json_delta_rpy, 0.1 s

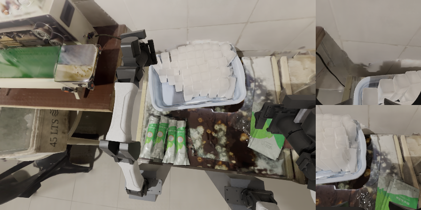R 335 -259 217, 74 -3 -67, -4 -100 1, 74. L 619 203 201, 84 -6 -54, -1 -99 11, 58. Camera 237 40 764, 24 19 -95, 4 -98 -18

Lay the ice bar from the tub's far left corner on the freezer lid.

{"left": {"position": {"x": 0.0, "y": 0.2, "z": 0.8}, "grip": 0.81}}
